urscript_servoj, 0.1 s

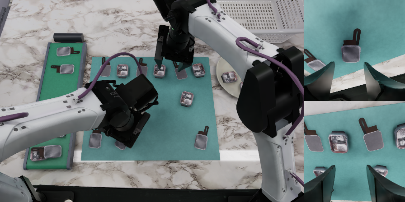R joints 30 132 118 -63 3 36, 404 -50 71, 21 7 -98, -9 -99 -9, 54. L joints -51 97 59 -44 -3 -21, 185 84 39, 14 -8 -99, -48 -88 0, 52. Camera 7 3 704, 40 0 -92, 2 -100 1
servoj([0.5293, 2.3082, 2.0654, -1.1000, 0.0521, 0.6237]) # right
rq_move(99) # right
servoj([-0.8830, 1.6858, 1.0319, -0.7617, -0.0506, -0.3685]) # left
rq_move(106) # left

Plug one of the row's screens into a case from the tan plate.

servoj([0.4726, 2.1511, 1.8874, -0.9837, 0.0726, 0.5432]) # right
rq_move(95) # right
rq_move(105) # left
